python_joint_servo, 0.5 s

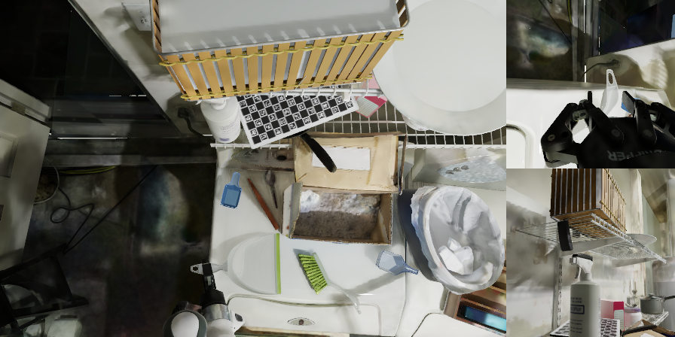R joints 1 -29 53 -162 145 178 -5, 331 223 93, 60 29 -74, 76 6 64, 58. Camera 486 82 1202, 16 1 -99, 6 -100 0
arm.servo_j([0.024, -0.502, 0.928, -2.824, 2.528, 3.114, -0.093])
arm.gripper.move(0.058)

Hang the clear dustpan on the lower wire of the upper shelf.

arm.servo_j([-0.033, -0.513, 0.973, -2.817, 2.549, 3.086, -0.118])
arm.gripper.move(0.000)
